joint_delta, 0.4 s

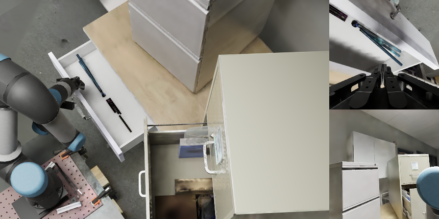R joints -162 -64 150 -217 -75 162, 360 324 40, 52 44 -73, -66 75 -1, 1. Camera 196 -540 1645, 22 30 -93, 80 -60 0

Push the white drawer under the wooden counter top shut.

R765507435634142965499
